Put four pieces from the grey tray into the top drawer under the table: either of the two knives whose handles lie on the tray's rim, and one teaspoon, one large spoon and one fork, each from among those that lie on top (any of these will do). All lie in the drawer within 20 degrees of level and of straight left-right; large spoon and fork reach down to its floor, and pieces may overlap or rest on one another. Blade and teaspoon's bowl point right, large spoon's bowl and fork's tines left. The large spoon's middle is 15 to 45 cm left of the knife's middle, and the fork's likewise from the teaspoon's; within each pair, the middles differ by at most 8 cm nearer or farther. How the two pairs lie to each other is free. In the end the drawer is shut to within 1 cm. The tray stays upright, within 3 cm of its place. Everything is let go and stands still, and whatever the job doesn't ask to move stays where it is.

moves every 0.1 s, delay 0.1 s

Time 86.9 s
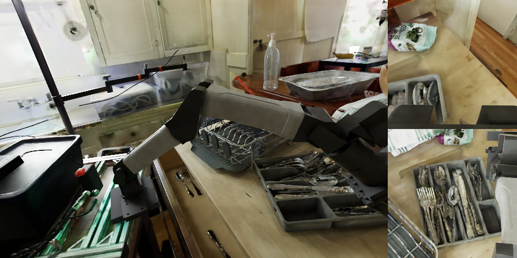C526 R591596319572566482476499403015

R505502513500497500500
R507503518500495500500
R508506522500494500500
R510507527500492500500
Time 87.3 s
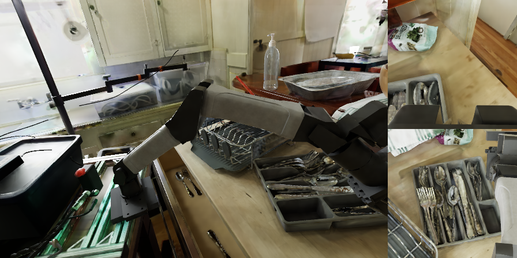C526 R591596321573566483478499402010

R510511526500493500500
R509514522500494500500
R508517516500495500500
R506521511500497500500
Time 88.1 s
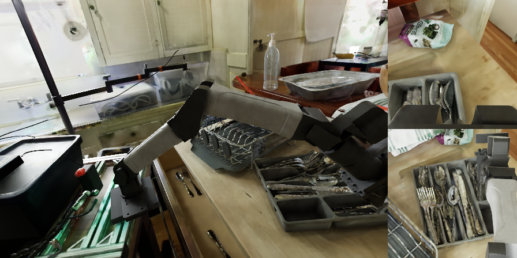C526 R593598327574566487484499401010

R505522506
R504524507
R503523507
R504521507
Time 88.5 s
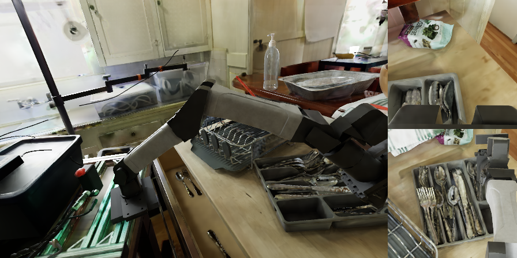C526 R593599327574566487484499401010

R504519507
R504519507
R504519507
R504519507
R503519506
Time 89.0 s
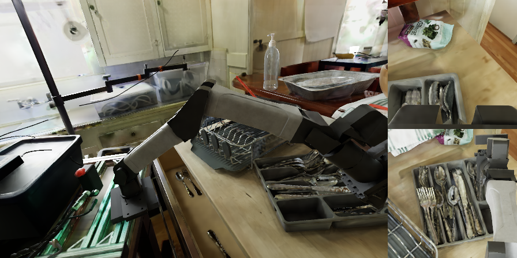C526 R594600327575565487484499401010

R501516504
R499509501
hold
R501496498
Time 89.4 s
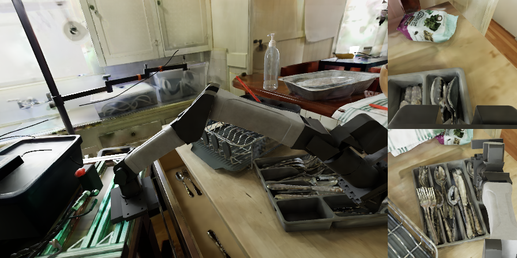C526 R594606329573567489485499401010

R501495498
R500496499
R500496499
R500496499
R500496499
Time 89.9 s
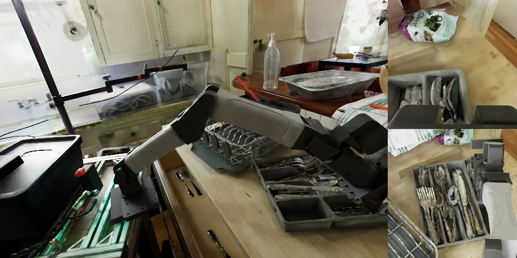C526 R594605329574567489485499401010

R500497499
R500497499
R500497500
R500499499
R500502498
R500503498
R500504498
R499505499
R499506499
R499505498
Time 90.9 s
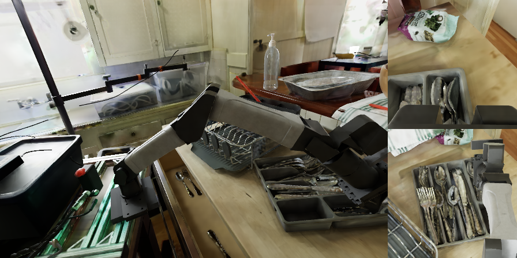C526 R594607329574567489486499401010

R500503498
R501501498
R501502498
R500503498
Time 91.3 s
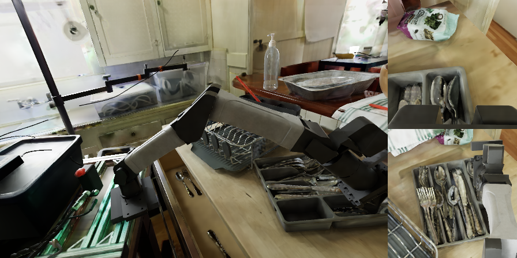C526 R594607329574566489486499401010

R500503498
R499503498
R499503498
R499503498
R500502498
R500502498
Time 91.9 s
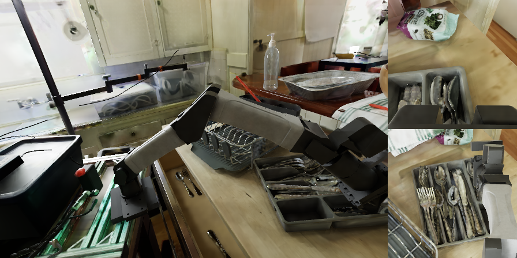C526 R594607329574566489486499401010

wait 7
R500502501
R500503501
R500503501
R500504501
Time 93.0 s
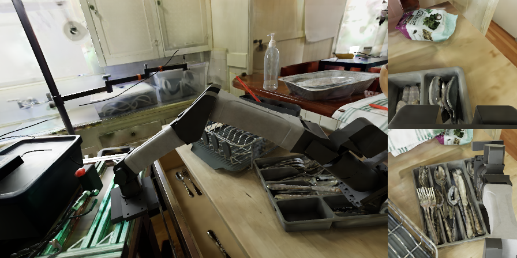C526 R594607328574566489486499401010

R499504501
R499504501
R499503501500500501491
R499503501500500501491
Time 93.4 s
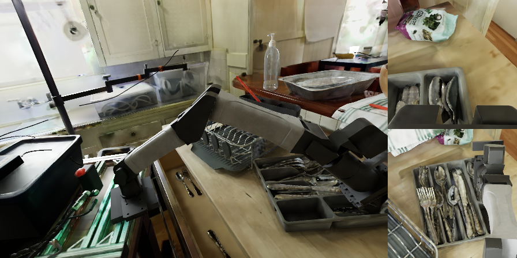C526 R595607328574566489486499401002

R499503501
R499503500
R499503500
R499503500
R499503500
R499502500
R499502500
R499503500
R499502499
R499502499
R499502500
R499502500
R499502500
R499502500
R499502500
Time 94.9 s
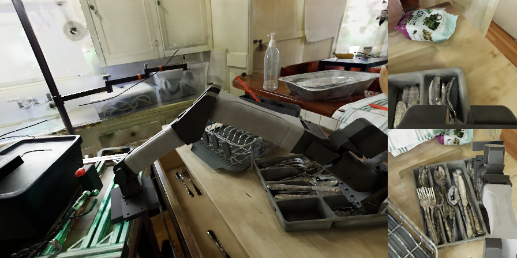C526 R595607328575566489486499401002

R499502500
R498502500
R498502501
R498501501500500501514
R498500501500500501509
R498501500500500501508
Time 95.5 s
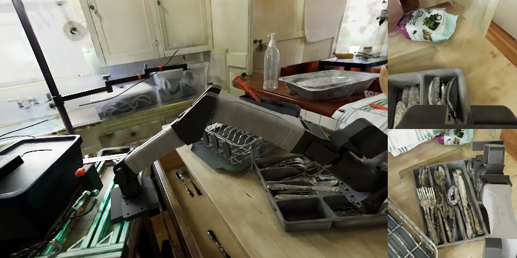C526 R594608328574566488485499401015

R499499500500500500495
R499500500
hold
R499501500
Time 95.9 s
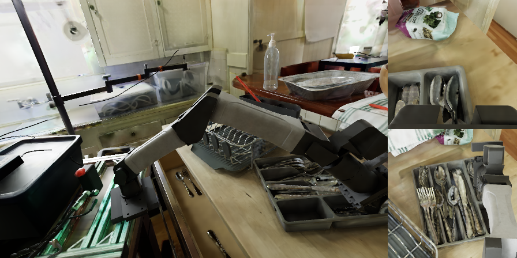C526 R595608329574566489486499401009

hold
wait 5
R498501500
R498501500
R497501500
